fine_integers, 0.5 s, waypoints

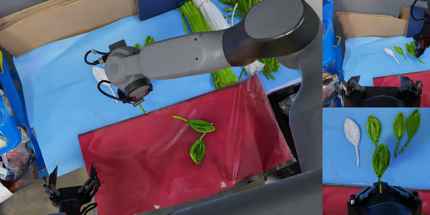R 436 -6 67, 2 -2 -100, 15 -99 3, 4. L 286 194 162, 79 -15 -59, -15 -99 4, 88. Camera 123 14 1188, 23 -7 -97, -28 -96 0
43579,-620,6695,31071,2413,299,432,28640,19443,16239,27072,-1761,13614,8780

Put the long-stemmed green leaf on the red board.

38856,-1257,7505,30389,-6789,676,0,28641,19443,16240,27072,-1761,13615,8780
